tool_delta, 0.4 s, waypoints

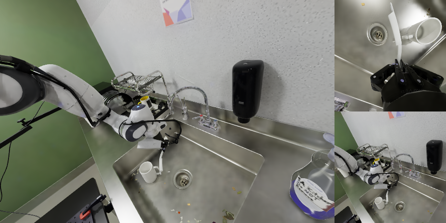R -200 588 519, 4 100 5, -97 3 25, 11. Camera 568, -15 52 84, 96 28 0

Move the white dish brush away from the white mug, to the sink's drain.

R564416575501500518490
